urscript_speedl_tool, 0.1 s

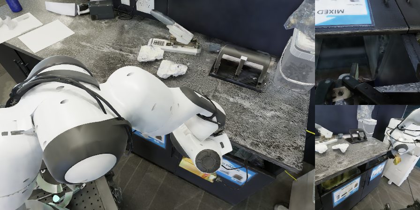R 196 807 398, 18 80 58, -90 -11 43, 88. Camera 758, 0 81 59, 100 0 0

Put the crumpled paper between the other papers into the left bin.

speedl(in_tool([-0.107, 0.157, -0.133, 0.10, 0.35, -0.02]), a=5)
rq_move(0)
